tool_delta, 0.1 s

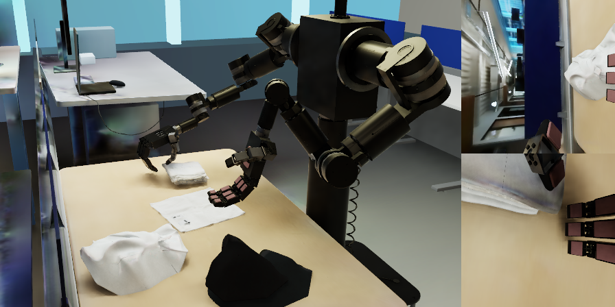R -325 889 2278, -3 50 -86, -81 50 32, 57, tips -27 91 161, -25 148 175, -31 170 151, -28 191 125. L -24 607 1521, -27 36 -89, 67 -60 -45, 113, tips -31 -93 164, 44 -213 209, 40 -239 184, 37 -257 151. Camera 948, 0 34 94, 100 0 0

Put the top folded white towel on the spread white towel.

R499501501500500500499t500500500i500500500m500499500r500500500 L500500500500500500499t500500500i501500500m500500500r500500500
